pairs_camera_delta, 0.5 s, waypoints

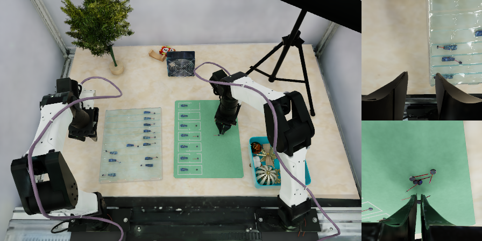R 160 35 1047, 6 48 87, 92 31 -23, 5. L -314 55 948, 3 26 97, 100 -1 -3, 40. Camera 959, -2 -49 -87

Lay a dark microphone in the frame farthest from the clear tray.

R: position x=-49 y=-79 z=+2 rotation rx=+9.9 ry=+3.9 rz=+9.0 grip=-5 | L: position x=+0 y=+0 z=+0 grip=-1
